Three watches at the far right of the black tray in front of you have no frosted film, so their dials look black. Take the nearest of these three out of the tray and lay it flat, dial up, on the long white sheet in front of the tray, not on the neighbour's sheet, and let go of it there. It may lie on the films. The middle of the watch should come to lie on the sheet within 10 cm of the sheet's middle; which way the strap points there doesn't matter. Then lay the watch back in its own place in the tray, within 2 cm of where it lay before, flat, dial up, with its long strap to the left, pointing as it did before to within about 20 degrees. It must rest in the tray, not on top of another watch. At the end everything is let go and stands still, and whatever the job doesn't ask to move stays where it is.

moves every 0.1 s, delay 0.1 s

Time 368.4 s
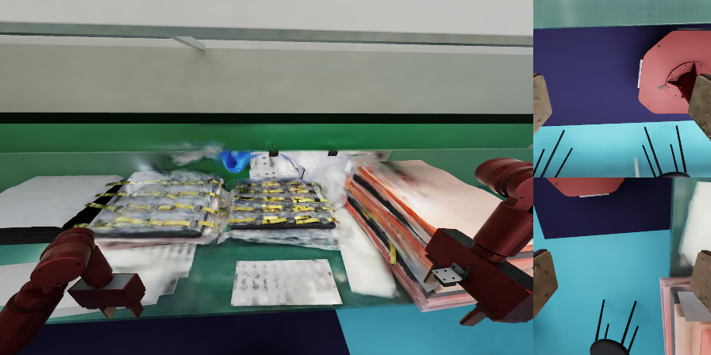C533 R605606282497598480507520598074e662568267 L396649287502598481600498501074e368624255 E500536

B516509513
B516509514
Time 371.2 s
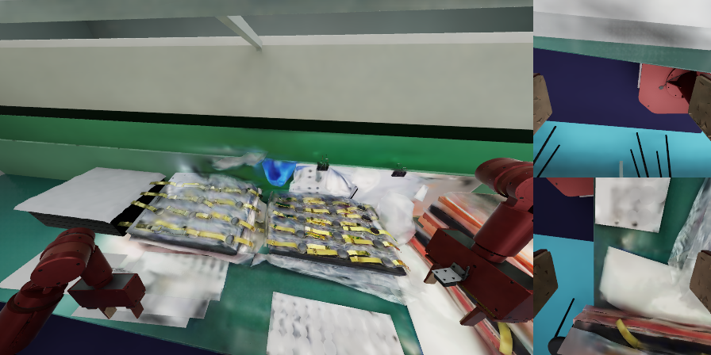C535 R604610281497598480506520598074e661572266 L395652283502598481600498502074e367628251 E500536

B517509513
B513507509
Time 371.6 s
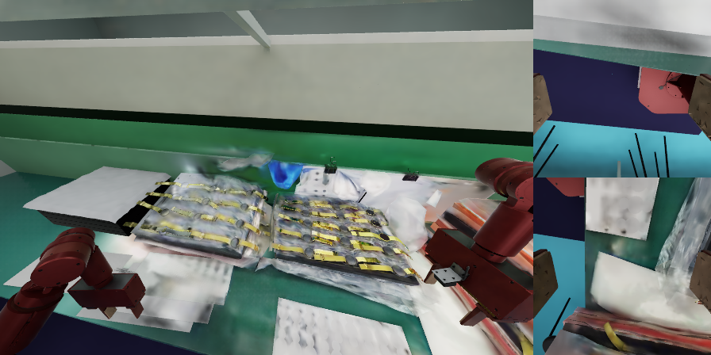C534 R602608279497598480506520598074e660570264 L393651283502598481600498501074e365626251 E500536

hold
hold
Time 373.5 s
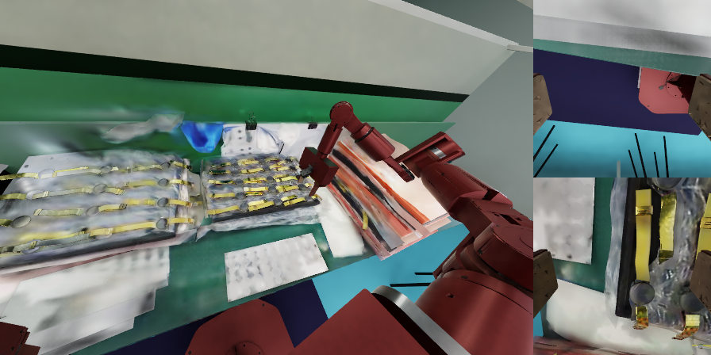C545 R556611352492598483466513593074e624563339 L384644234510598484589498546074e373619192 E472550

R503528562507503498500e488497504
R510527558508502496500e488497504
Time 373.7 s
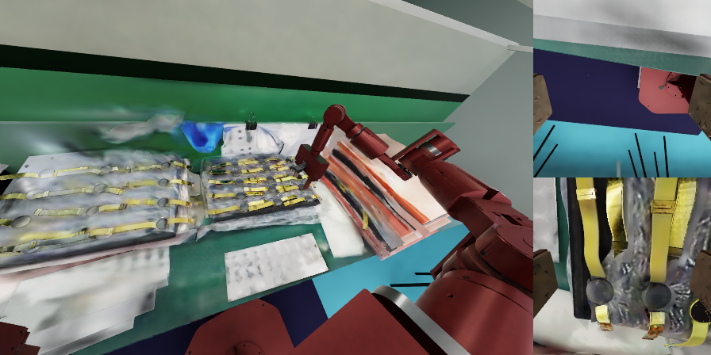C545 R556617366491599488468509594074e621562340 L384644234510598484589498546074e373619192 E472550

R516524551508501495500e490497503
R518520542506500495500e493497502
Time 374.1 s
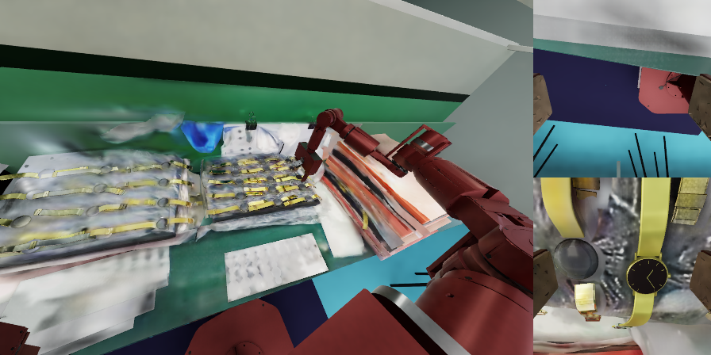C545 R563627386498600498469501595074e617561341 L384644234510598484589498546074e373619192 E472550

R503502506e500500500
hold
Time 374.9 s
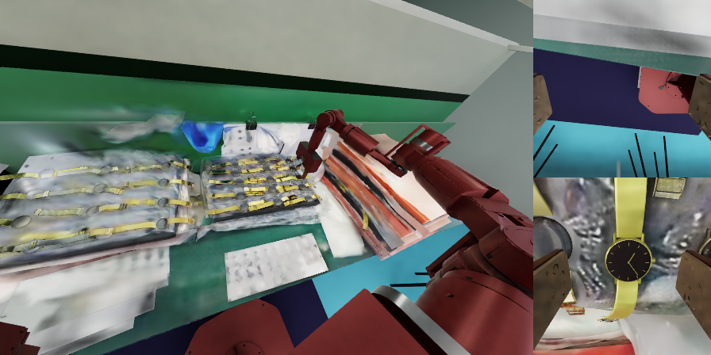C545 R565629391499600500470499595056e617561341 L384644234510598484589498546074e373619192 E472550

R503511505
R502511504
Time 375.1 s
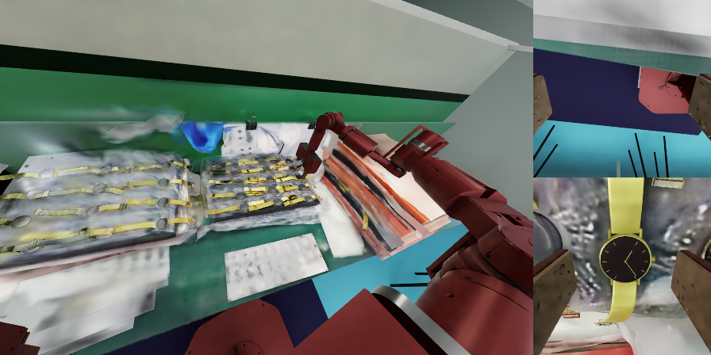C545 R566632392499600500470499595052e616562341 L384644234510598484589498546074e373619192 E472550

R502511502
R501509501
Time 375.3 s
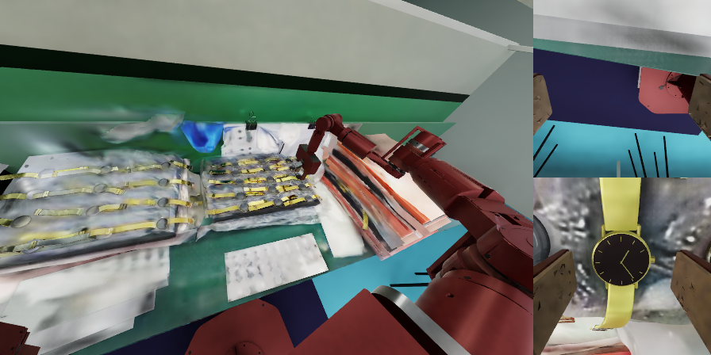C545 R566634392499600500470499596052e616563341 L384644234510598484589498546074e373619192 E472550

R500508500
R500507500
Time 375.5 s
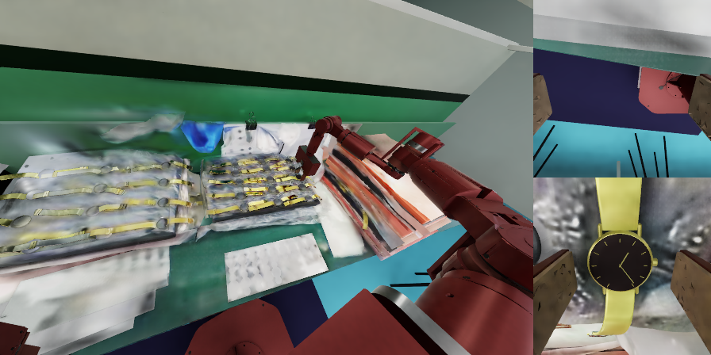C545 R566636393499600500470499596052e616564341 L384644234510598484589498546074e373619192 E472550

R500505500
R500503500
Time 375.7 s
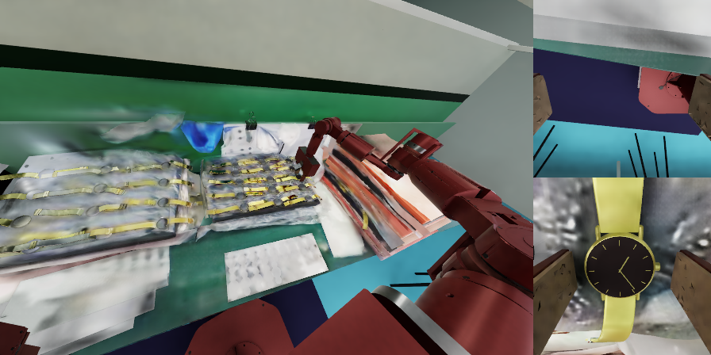C545 R566637393499600500471499596052e616564341 L384644234510598484589498546074e373619192 E472550

R499502500
R500501500500501500475
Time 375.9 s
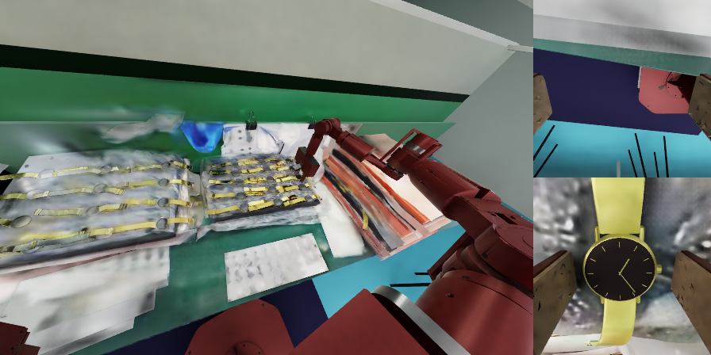C545 R566638393499600500471499596052e616565341 L384644234510598484589498546074e373619192 E472550

R500500500500501500475
R500500500500500500490
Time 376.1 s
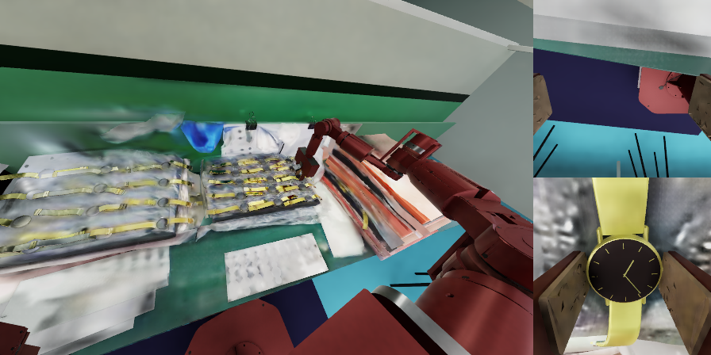C545 R566638393499600500471499596038e616565341 L384644234510598484589498546074e373619192 E472550

R500500500500500500490
R500500500500500500490
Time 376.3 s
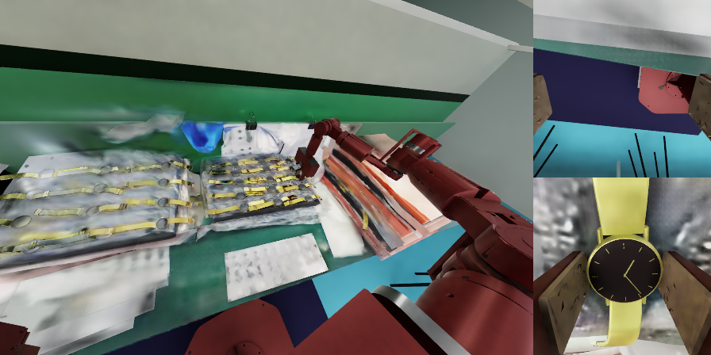C545 R566638393499600500471500596038e616565341 L384644234510598484589498546074e373619192 E472550

R500494500
R500487500
R499479500
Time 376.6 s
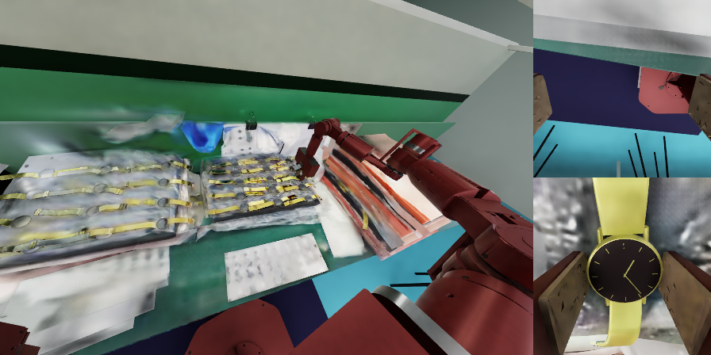C545 R566638392500600500471500596038e616564341 L384644234510598484589498546074e373619192 E472550

R499472501
R499467499
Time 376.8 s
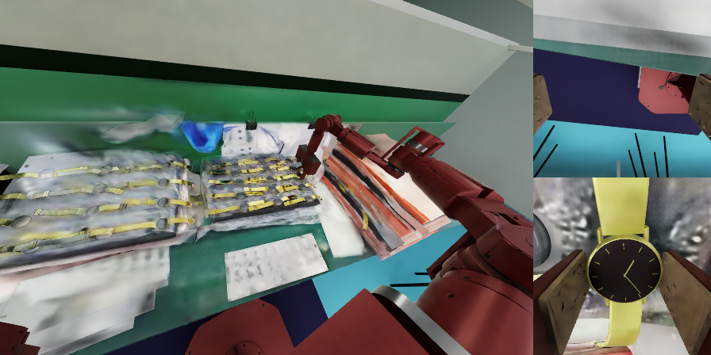C545 R566633392500600500470500596038e616562341 L384644234510598484589498546074e373619192 E472550

R499465496
R497472492
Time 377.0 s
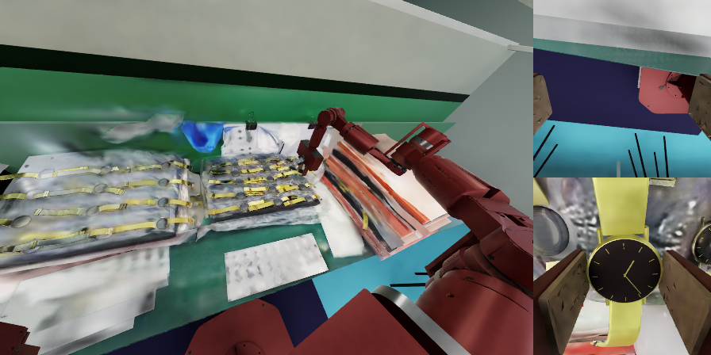C545 R566625392500600500470500596038e616559342 L384644234510598484589498546074e373619192 E472550

R496479489
R498489494
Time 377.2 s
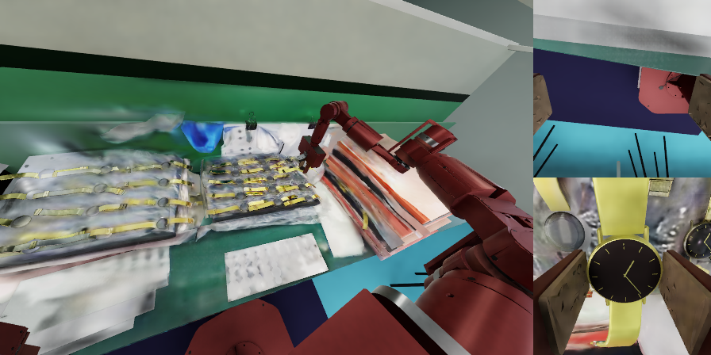C545 R565620390500600500471500596038e616557342 L384644234510598484589498546074e373619192 E472550

R500497499
hold
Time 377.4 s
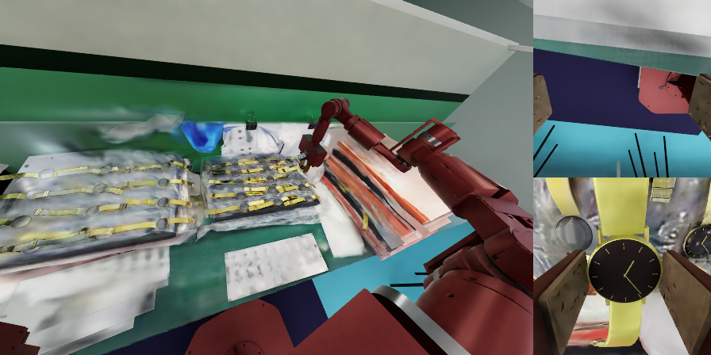C545 R565618389500600500470500595038e617556342 L384644234510598484589498546074e373619192 E472550

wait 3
R498500498e500500500
R492501494501500499490e499500500
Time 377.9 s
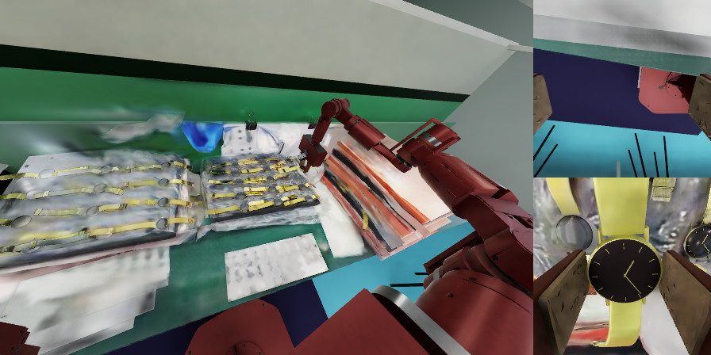C545 R565618389500600500471500596038e617556342 L384644234510598484589498546074e373619192 E472550

R484501489503500499490e498499500
R478501483503500500490e498499500
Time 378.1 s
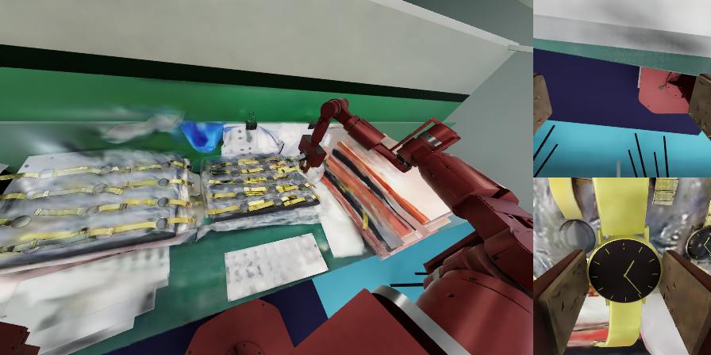C545 R563618387501600501472499596038e617556342 L384644234510598484589498546074e373619192 E472550

R473502475503499500490e497499501
R470504467503499500490e496499501
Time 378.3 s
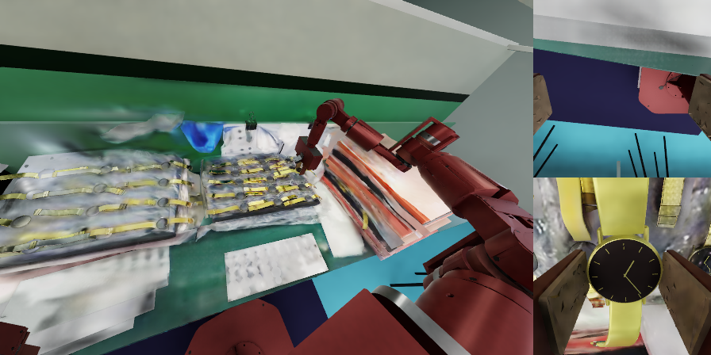C545 R558618382501600504472497596038e616556342 L384644234510598484589498546074e373619192 E472550

R470506460503499501490e496499501
R472508453e496498501
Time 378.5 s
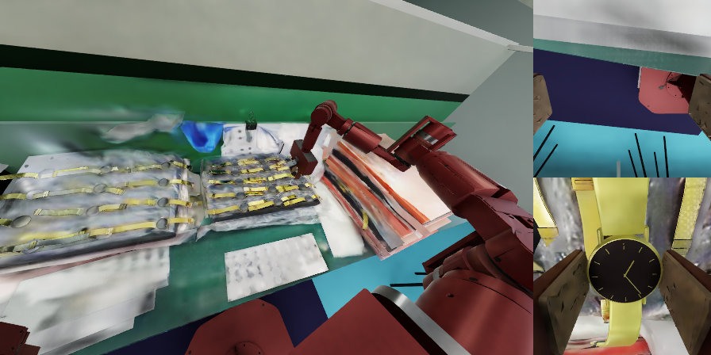C545 R551620375500600506472494596038e615556342 L384644234510598484589498546074e373619192 E472550

R476509446501499501490e495498501
R481509441e496498501
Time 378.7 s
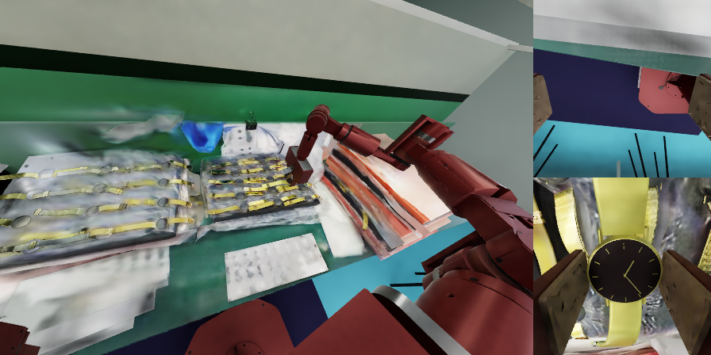C545 R545621363500600507472493596038e614555342 L384644234510598484589498546074e373619192 E472550

R488510438499499501490e495497501
R495511437498498501490e496497501
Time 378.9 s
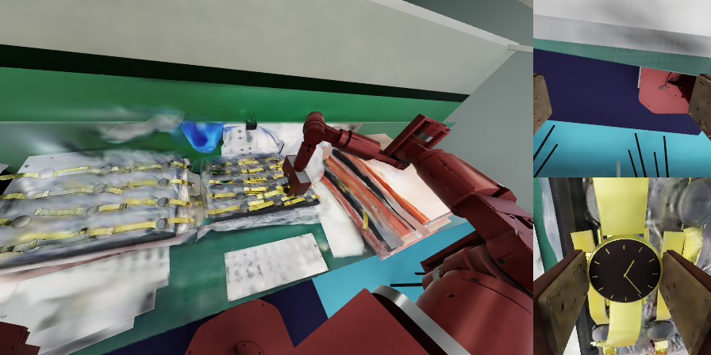C545 R541624350499600507472493596038e613555342 L384644234510598484589498546074e373619192 E472550

R501510440497499500490e495498501
R506508444497499499490e495498501
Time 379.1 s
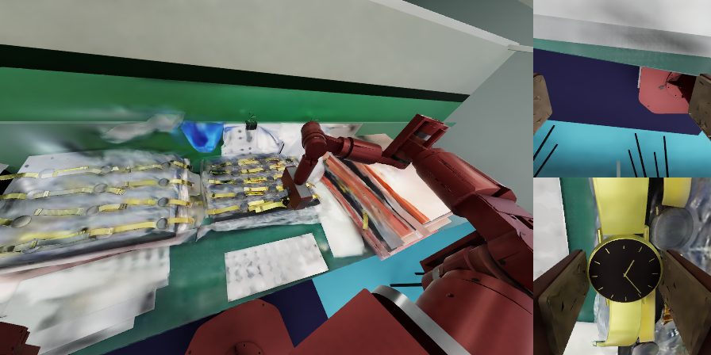C545 R541626336498600505471495596038e612554343 L384644234510598484589498546074e373619192 E472550

R509507451497499499490e496498501
R511505460e497498501
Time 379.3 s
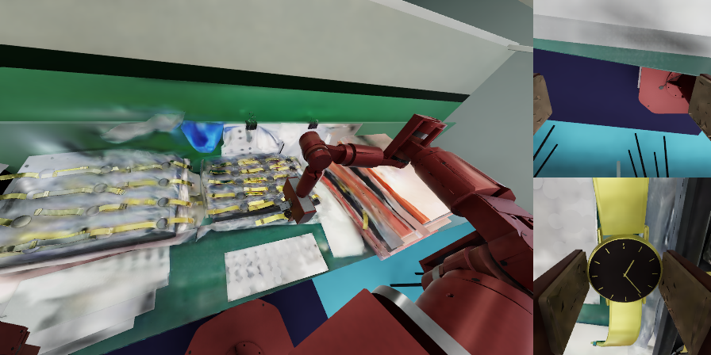C545 R542628324499600503471497596038e611554343 L384644234510598484589498546074e373619192 E472550

R510503471498499499490e498498500
R506502483e499499500
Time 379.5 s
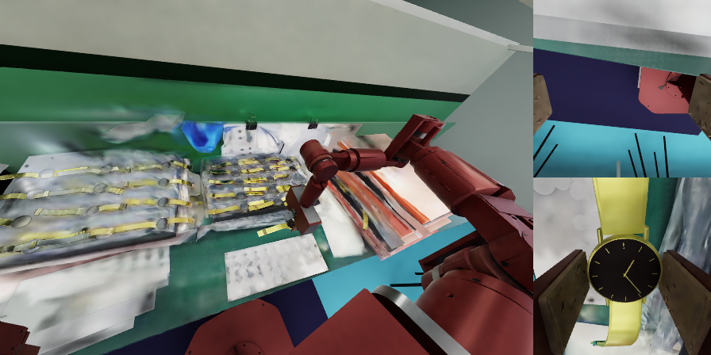C545 R545629317499600501471499596038e611553343 L384644234510598484589498546074e373619192 E472550

R501501495e500500500
hold
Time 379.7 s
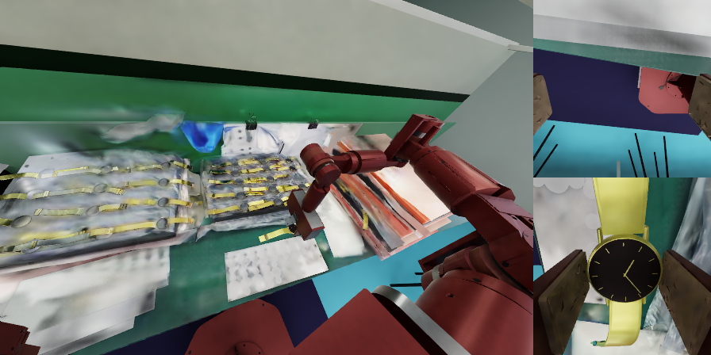C545 R546629314500600500470500595038e610553343 L384644234510598484589498546074e373619192 E472550

hold
hold
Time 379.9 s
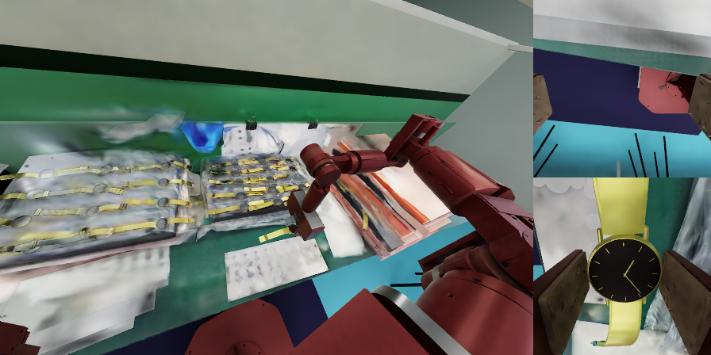C545 R546629314500600500470500595038e610553343 L384644234510598484589498546074e373619192 E472550

hold
R498510498500501500490e498504500
R495535494500502500490e490515501
R494560487e483527501
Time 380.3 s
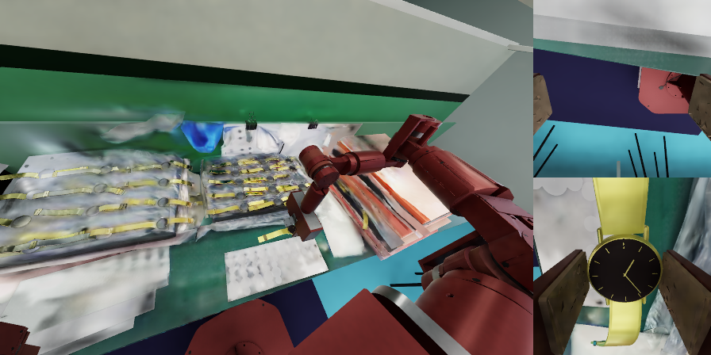C545 R545633313500600501471499596038e609555343 L384644234510598484589498546074e373619192 E472550

R496570480e479533500
R500564477499498500490e480530498
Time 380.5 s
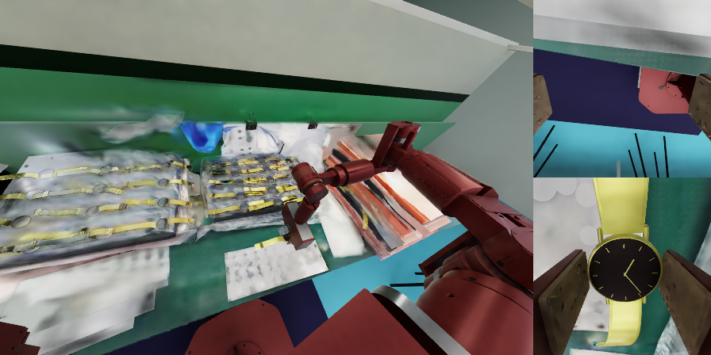C545 R543647310499600501472499596038e605561344 L384644234510598484589498546074e373619192 E472550

R501542482e486520498
R501516493e494509499
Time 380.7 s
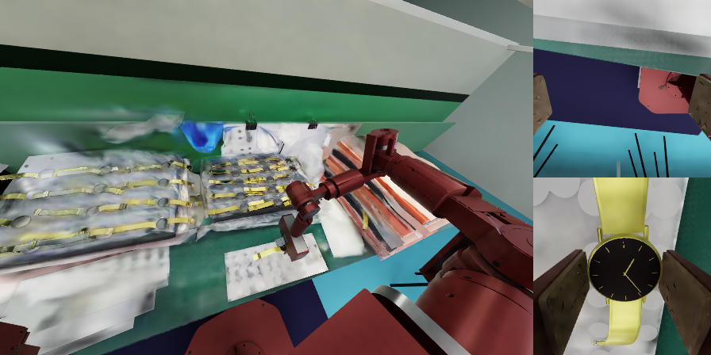C545 R544659306500600500471500596038e601566343 L384644234510598484589498546074e373619192 E472550

R500503499
hold
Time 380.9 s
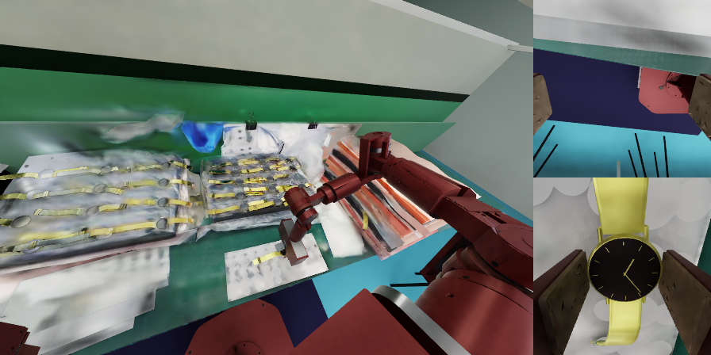C545 R544662304500600499470501596038e600568343 L384644234510598484589498546074e373619192 E472550

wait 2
R500505501
R500510501
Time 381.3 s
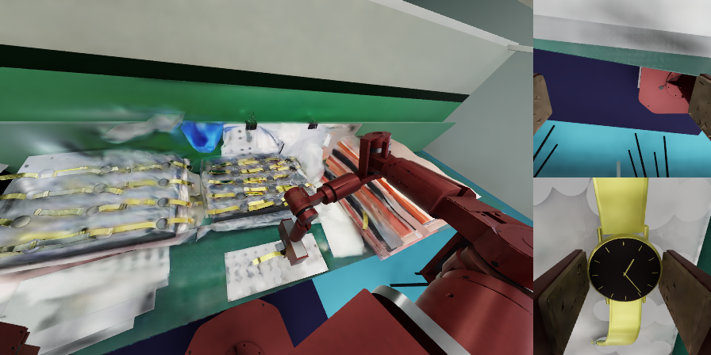C545 R543662305500600500471500596038e600569343 L384644234510598484589498546074e373619192 E472550

R500506500
R500505500
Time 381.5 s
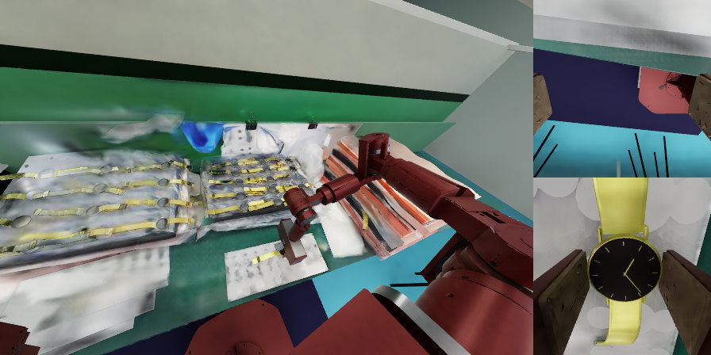C545 R543664305499600500471500596038e600569343 L384644234510598484589498546074e373619192 E472550

R500508500
R500507500e494498501
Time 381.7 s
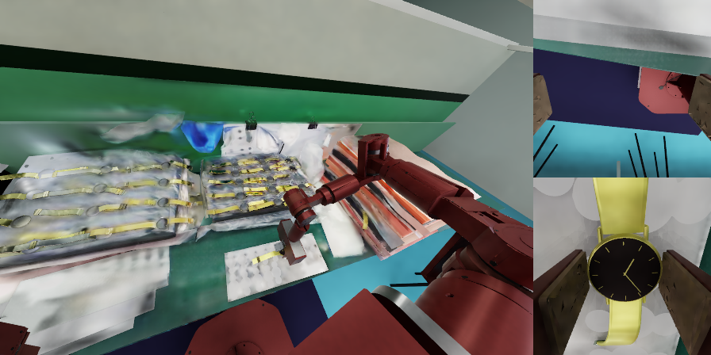C545 R543665305499600500471500596038e600570343 L384644234510598484589498546074e373619192 E472550

R500505500e494496501
R500503500
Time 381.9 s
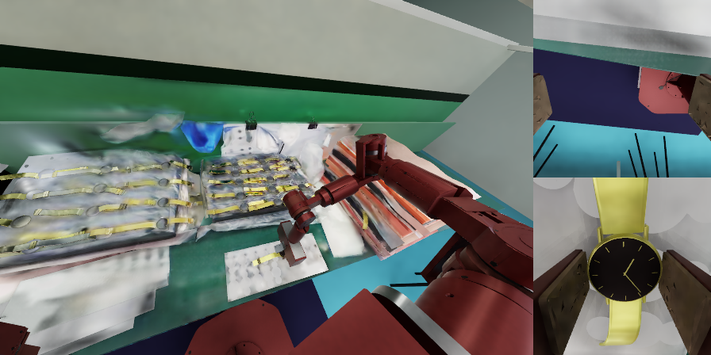C545 R544667305500600499470501596038e600570343 L384644234510598484589498546074e373619192 E472550

R500502500
R500501500501500500514
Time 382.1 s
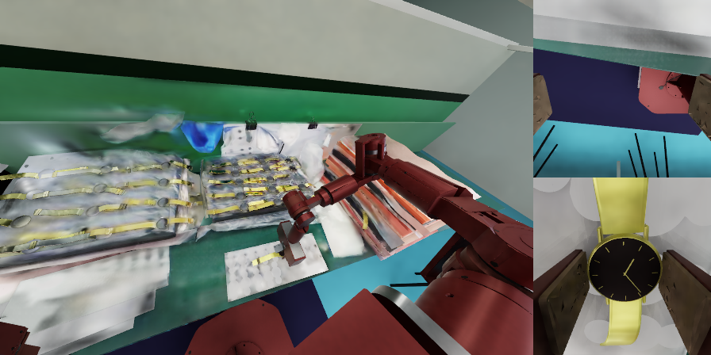C545 R543667305500600499471500596038e599570343 L384644234510598484589498546074e373619192 E472550

R500501500501499500514
hold
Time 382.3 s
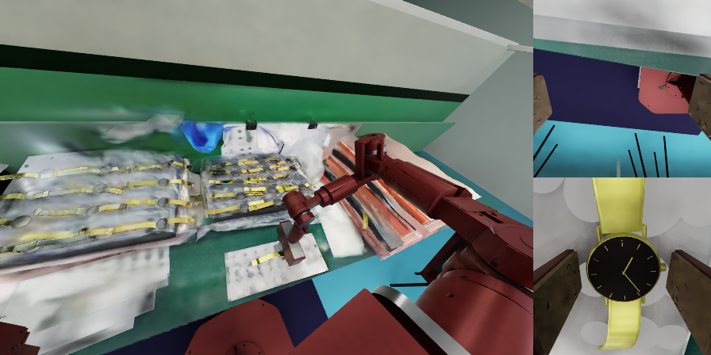C545 R543668305499600500471499596049e599570343 L384644234510598484589498546074e373619192 E472550

hold
hold
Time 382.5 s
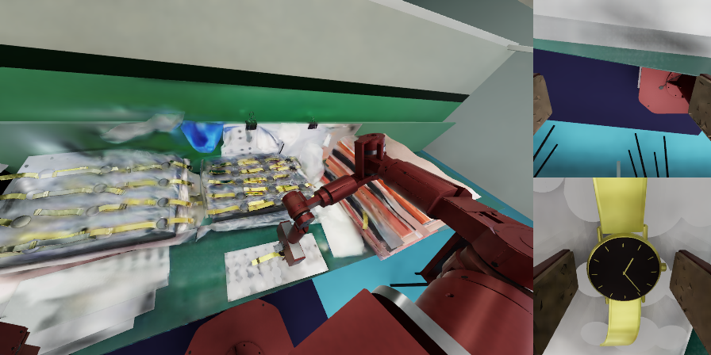C545 R543668305499600501470499596051e599570343 L384644234510598484589498546074e373619192 E472550

hold
R500494500
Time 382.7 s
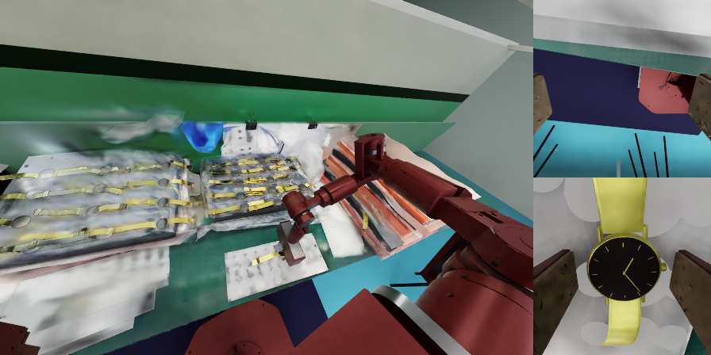C545 R543668305499600501470499596051e599570343 L384644234510598484589498546074e373619192 E472550

R500488500
R500483500
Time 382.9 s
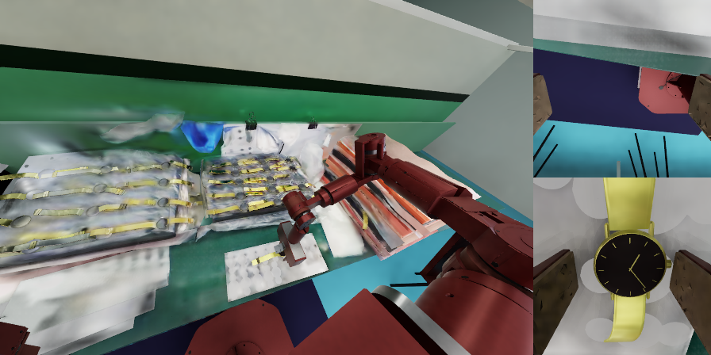C545 R544666304500600500470500595051e599569343 L384644234510598484589498546074e373619192 E472550

R499480500
R500488501e498487502
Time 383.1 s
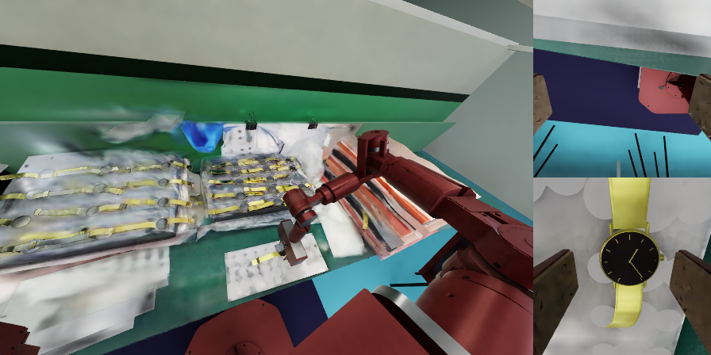C545 R543662304500600500469500595051e599567343 L384644234510598484589498546074e373619192 E472550

R500497501e498492501
hold
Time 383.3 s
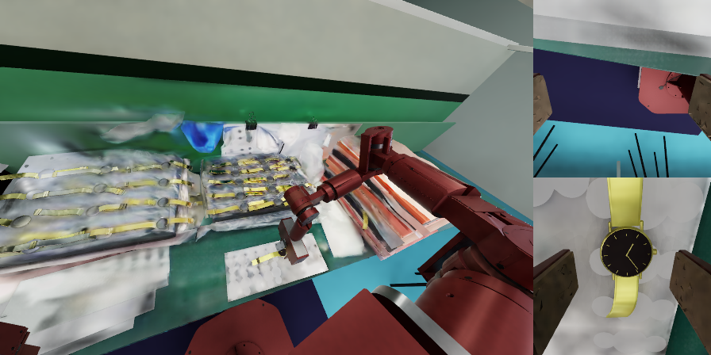C545 R543660305500600500470500595051e598564344 L384644234510598484589498546074e373619192 E472550

hold
hold
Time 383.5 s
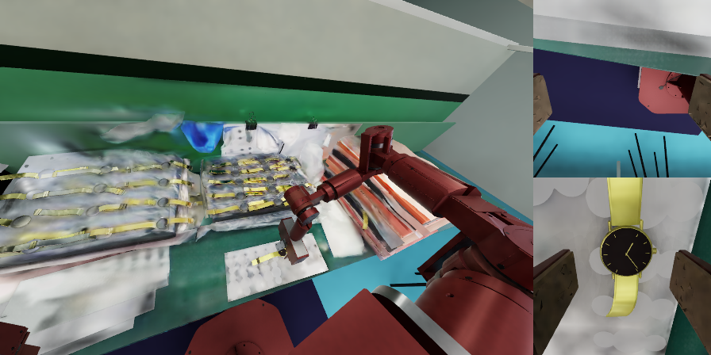C545 R543660305500600500470500595051e598564344 L384644234510598484589498546074e373619192 E472550

R499505501500499500500
R498510501499498500500
R498511501499497500500
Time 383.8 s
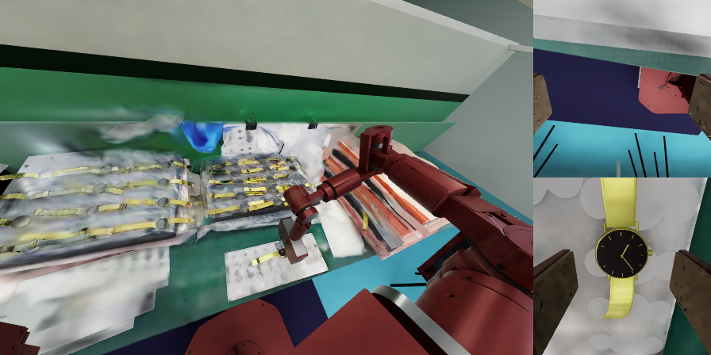C545 R543661305499600500469500595051e598564344 L384644234510598484589498546074e373619192 E472550

R499511501
R500509500
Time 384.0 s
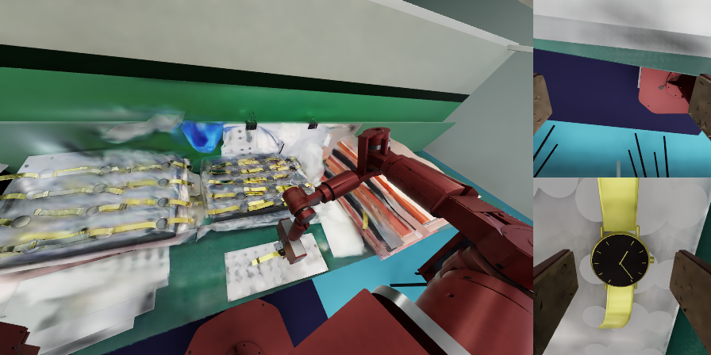C545 R543664306499600500467500595051e598566344 L384644234510598484589498546074e373619192 E472550

R500508500
R500507500e495498501
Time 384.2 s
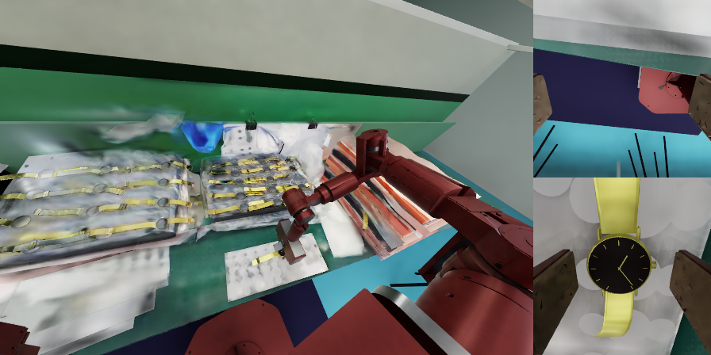C545 R543666306499600500467500594051e598567344 L384644234510598484589498546074e373619192 E472550

R500505500e495497501
R500503500
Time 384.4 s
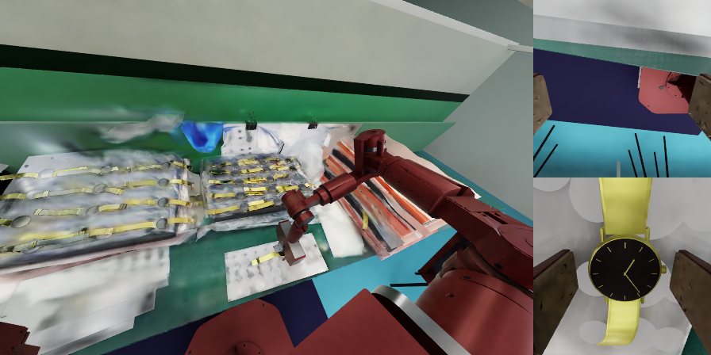C545 R543668305500600499467501594051e597567344 L384644234510598484589498546074e373619192 E472550

R500502500
R500501500500499500476
